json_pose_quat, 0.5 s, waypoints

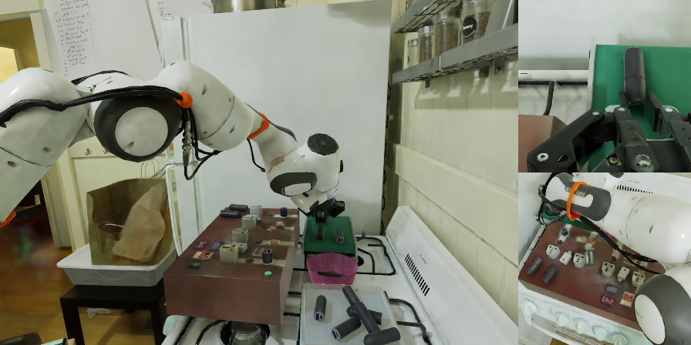R 801 239 82, 36 55 -75, 83 -55 0, 20. Camera 278 -530 420, 38 90 -20, 92 -39 -4
{"arm": {"position": [0.801, 0.239, 0.082], "rotation": [0.169, -0.824, -0.443, -0.310], "gripper": 0.020}}

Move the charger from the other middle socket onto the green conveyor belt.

{"arm": {"position": [0.802, 0.241, 0.083], "rotation": [0.171, -0.823, -0.443, -0.312], "gripper": 0.003}}
